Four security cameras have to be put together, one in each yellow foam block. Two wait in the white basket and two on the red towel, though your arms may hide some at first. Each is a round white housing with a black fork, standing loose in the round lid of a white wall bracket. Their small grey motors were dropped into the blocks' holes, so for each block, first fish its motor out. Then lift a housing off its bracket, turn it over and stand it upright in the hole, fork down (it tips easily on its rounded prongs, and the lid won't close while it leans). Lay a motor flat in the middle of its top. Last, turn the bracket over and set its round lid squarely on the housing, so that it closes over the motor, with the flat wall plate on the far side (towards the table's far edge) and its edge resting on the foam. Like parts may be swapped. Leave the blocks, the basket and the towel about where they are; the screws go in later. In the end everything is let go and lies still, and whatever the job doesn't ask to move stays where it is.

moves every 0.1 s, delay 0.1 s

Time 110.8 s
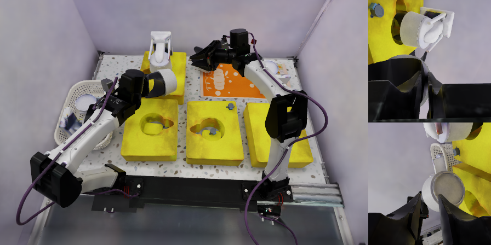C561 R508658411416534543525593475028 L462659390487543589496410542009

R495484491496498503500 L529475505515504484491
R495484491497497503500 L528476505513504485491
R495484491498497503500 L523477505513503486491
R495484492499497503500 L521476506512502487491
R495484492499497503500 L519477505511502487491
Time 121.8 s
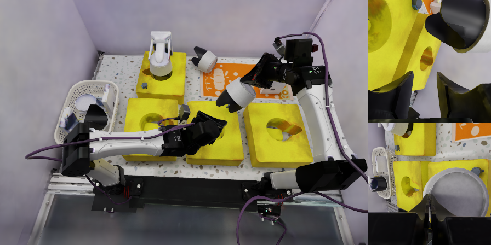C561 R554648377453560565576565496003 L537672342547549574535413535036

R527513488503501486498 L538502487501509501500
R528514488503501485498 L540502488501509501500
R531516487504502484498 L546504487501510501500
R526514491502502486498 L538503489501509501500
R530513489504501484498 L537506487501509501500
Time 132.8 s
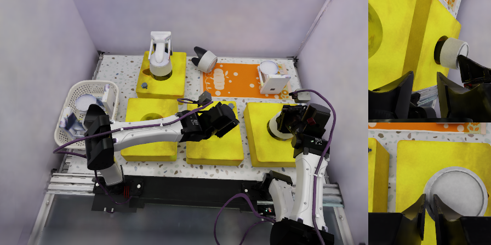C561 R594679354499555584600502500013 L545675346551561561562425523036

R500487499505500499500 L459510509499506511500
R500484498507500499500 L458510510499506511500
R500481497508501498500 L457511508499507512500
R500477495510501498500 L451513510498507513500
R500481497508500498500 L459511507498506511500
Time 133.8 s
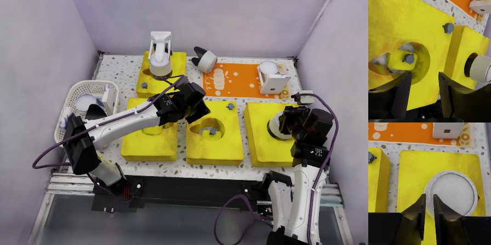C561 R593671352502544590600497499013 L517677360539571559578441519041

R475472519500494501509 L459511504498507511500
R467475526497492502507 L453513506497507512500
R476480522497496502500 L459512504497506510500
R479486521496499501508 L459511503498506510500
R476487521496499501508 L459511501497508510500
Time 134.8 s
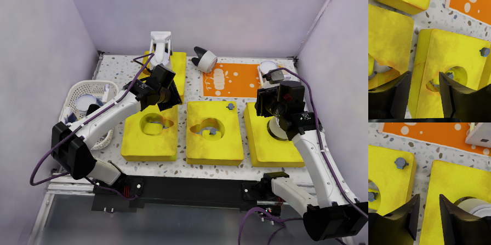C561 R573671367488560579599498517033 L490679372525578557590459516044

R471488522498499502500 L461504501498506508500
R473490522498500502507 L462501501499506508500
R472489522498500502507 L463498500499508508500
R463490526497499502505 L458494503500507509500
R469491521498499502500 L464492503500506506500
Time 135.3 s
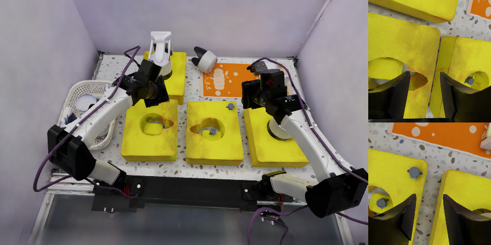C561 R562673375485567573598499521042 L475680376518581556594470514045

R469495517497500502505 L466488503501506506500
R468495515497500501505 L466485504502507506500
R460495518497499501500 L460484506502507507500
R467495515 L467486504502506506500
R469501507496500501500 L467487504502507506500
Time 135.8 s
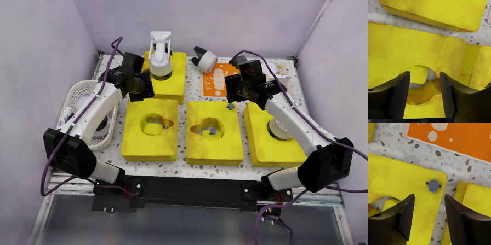C561 R549677381482573566597500526047 L459677380510582556597479513045

R469502500495500500500 L467488503502508506500
R462502499495499500500 L460487505502507507500
R468501499496499501500 L467488505502506505500
R476505489495499500500 L468490505501506506500
R482506480495499499500 L468492505500508506500
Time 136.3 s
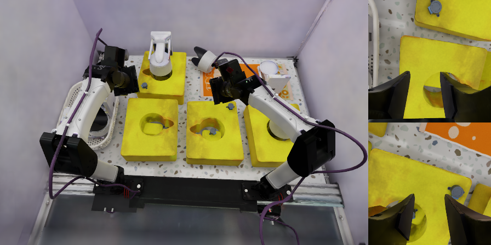C561 R537683381481579559595500530047 L445673384504582558599487511045

R481507472495498499500 L461494507500507507500
R483507475495498499500 L467497506500506505500
R491510472495499499500 L468500506499507505500
R498510470495500498500 L468502507499508505500
R499511466495499498500 L464502509499507506500
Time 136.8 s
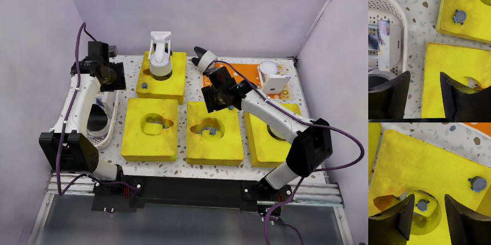C561 R531688372481583552594501534047 L431672387499582558600496508045

R498502472 L470502507500506504500
R499495478499500501500 L477504507501506503500
R501493483 L483504508501507502500
R502496483500501501500 L483505509501506502500
R502497483 L483506511502505501500
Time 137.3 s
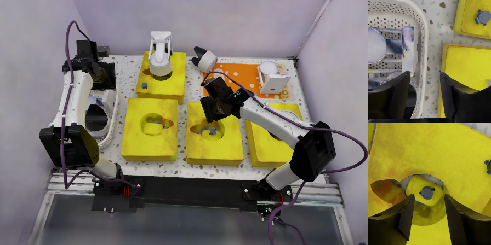C561 R531693363481586547593500536047 L420674388495583555600502505045

R501496487500500501500 L486503511503504501500
R501494489 L489501511504504500500
R500493491 L491500510504504500500
R500493491501500501500 L492502510504504500500
R500494491 L492503510503504500500
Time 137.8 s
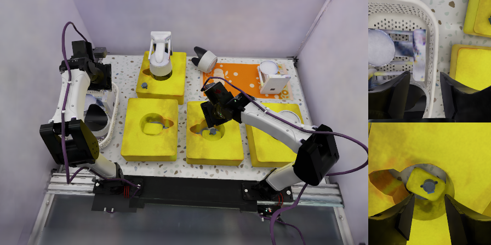C561 R531694359481587545593500538047 L415676389494584554600505504045

R501494491500500501500 L492503510503504499500
R501494492 L494503508503503499500
R500492495 L496501508503503499500
R499492495 L498499507504503499500
R499492496 L499499507504503499500
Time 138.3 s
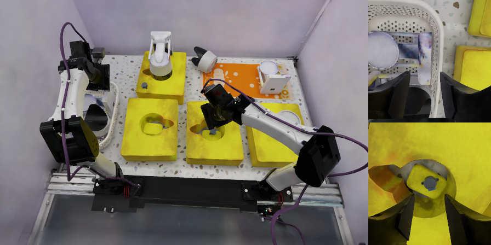C561 R531695357481588544592500538047 L413677390493584554600506503045

R499492496 L500499506503502498500
R500492496 L500499506503502498500
R500493497 L500500505502502498500
R500494498 L500500504
R500497500 L500501502
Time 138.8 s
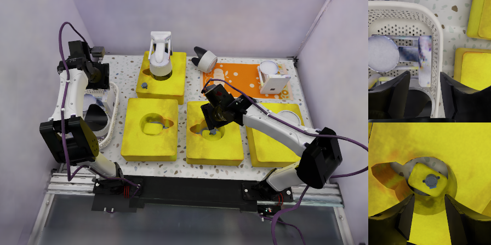C561 R531693356480587545592501538047 L413677392495583556600505502045

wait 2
R499499502
R499499502
R499499502
R499499502
R499499502
R498499502
R498499501
R498500503501503499500 L499507501501500501500
R498500504501506499500 L498513503502500501500
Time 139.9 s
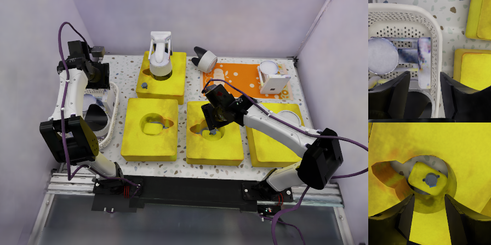C561 R531693356481587545593501537047 L413677392496583556600504500045

R498503507501511497500 L497527507
R499508509501515496500 L496538508502500501500
R501521508501514496500 L496540510
R503532505500512497500 L496538511
R503527503500509498500 L497525510503500501500
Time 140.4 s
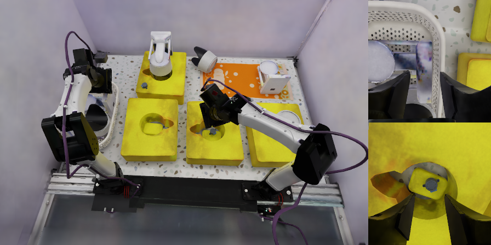C561 R530695358489587548596498527047 L412687394496582557600504501045

R503531502500506498500 L498518509503500501500
R501530502500503499500 L498513507
R501531501 L499514505
R501525500 L500515501
R500522501 L500512498
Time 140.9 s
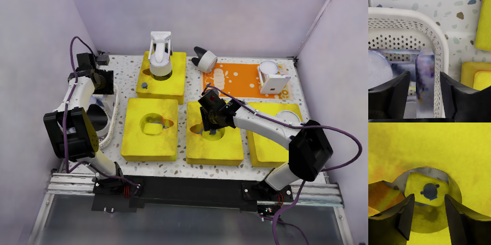C561 R531703358493587548598496521047 L411692398496580559600505501045

R500520501 L500509497
R501521500 L501507497
R502522498 L501507496
R502518499 L501508496
R502517499 L501507496
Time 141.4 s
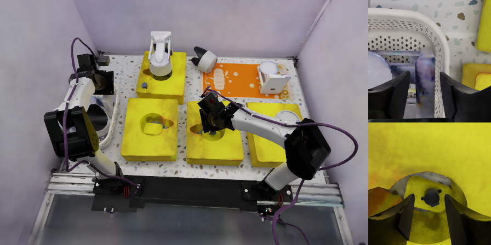C561 R531707359492587549598497521047 L411694398496580560600505501045

R502518499 L501504498
R503520498 L500501499
R504518497
R504514497
R504511497
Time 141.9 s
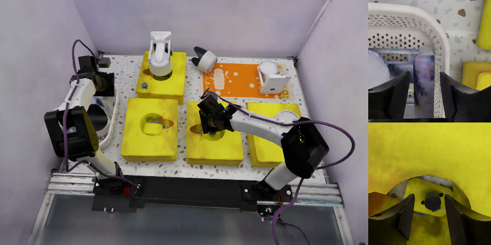C561 R531710359492587549598497521047 L411695397496581559600505501045

R504511497
R504511497
R504511497
R504509497
R502506499
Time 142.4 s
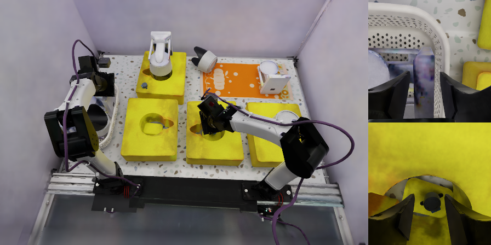C561 R531711359492587549598497521047 L411695397496581559600505501045

R501503500
hold
hold
R500501500501500500460 L500499500500500500460
R500501500501500500460 L500499500500500500460
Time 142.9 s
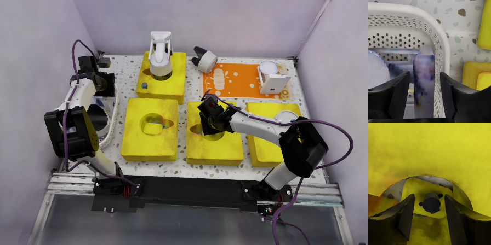C561 R531712359493587549598496521041 L411695397496581559600505501039

R502501499500500499466 L500499500500500500467
R502501498499500499474 L501499500500500500477
R502501498499500499474 L501499500500500500477
R501501498499500500474 L501499500500500500477
R501501498
R501501498
R501491498 L500492501
R501481498 L500485502
R501465498 L500474504
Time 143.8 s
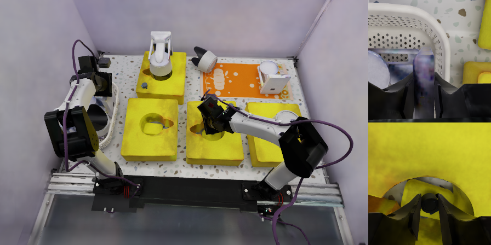C561 R531712359493586550598496520027 L411695397496581559600505500024

R501449499 L500462507
R498434501 L499453512
R496425503502500503490 L498453512
R513426501502502503490 L499459509
R530431499500503503490 L501466506
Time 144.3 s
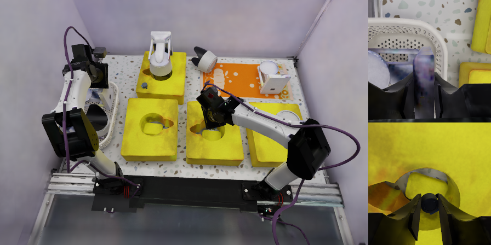C561 R531698359494587549598495521027 L410682400495579561600506501024

R544444495499505502490 L502473504497500499490
R549451496499505503490 L502477504
R545458495500503503490 L502480503
R530467495500500503490 L502485503
R528468495501499504490 L502486504
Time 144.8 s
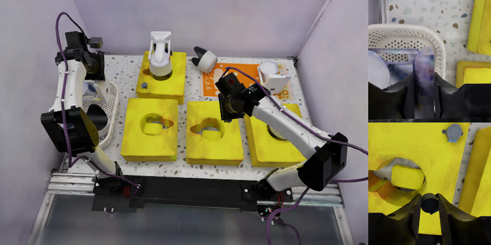C561 R546683359499588548599496511027 L410673401495581559600505501024

R530468496502500504490 L502487504
R537465496502501505490 L502486506
R530467497503500505490 L502487506
R529467496504500505490 L502490506
R529469495504499504490 L502492505
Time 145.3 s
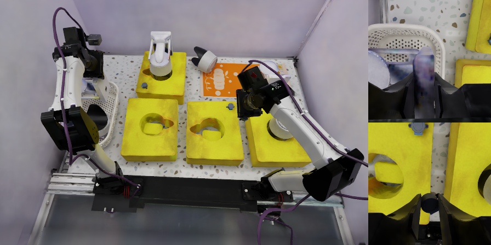C561 R560677357501588547600497504027 L410670401496581558600505501024

R536468494504501504490 L502494506
R529470496504500504490 L502493506
R528470495505500504490 L502493507
R529472494505500504490 L502493506
R537473493505501504490 L501496504
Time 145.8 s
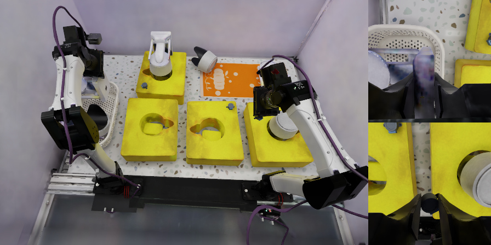C561 R573672355503588547600499496027 L411669401496581558600505500024

R529474494505500503490 L500498502
R528478495506499502490
R528483496505499502490
R534487496505500502490
R528488496505500502490
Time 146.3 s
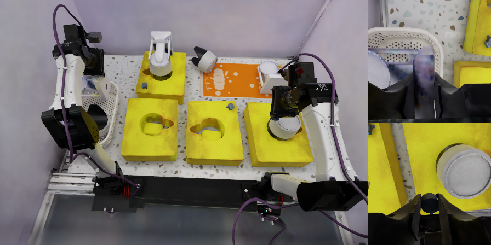C561 R588669353507588546599500486027 L411668402496581559600505500024

R520492497504497501490
R514496498504496501490
R514499499503497501490
R515500500503498501490
R511496503505497501490
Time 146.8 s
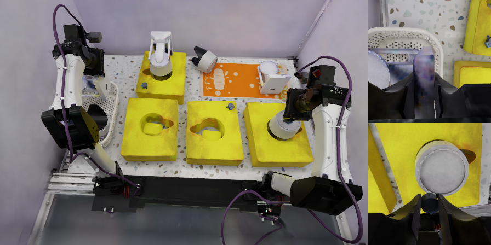C561 R599670350509589544598499480027 L411668402496581559600505500024

R508495505506496501490
R507495506506496501490
R506495506506496501490
R506495507506497501490
R506495507506497501490
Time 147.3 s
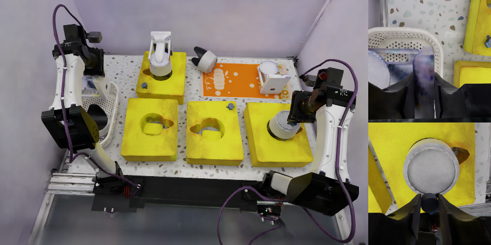C561 R603672349510589544598500479027 L411668402496581559600505500024

R505494507506497501490
R502494507506497501490
R500493508506496501490
R498493508506496501490
R498492507506496501490
